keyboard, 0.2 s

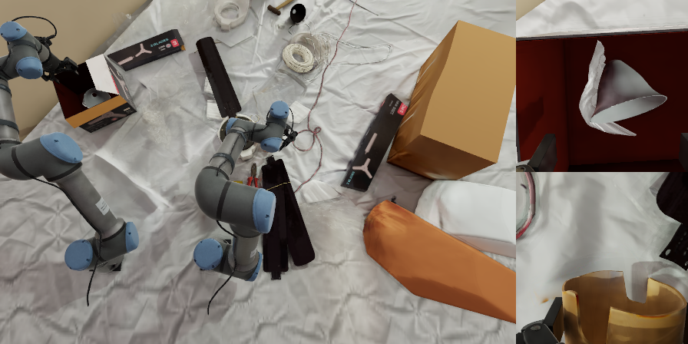R 78 1241 545, 0 100 -1, -67 -1 -74, 78. L -892 1084 801, -2 100 9, 90 -2 44, 87. Camera 1318, 0 95 30, 100 0 0

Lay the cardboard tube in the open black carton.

R> a23 r34 w1 q2 j1 x41 L> d9 r38 s12 i1 e1 l4 x1
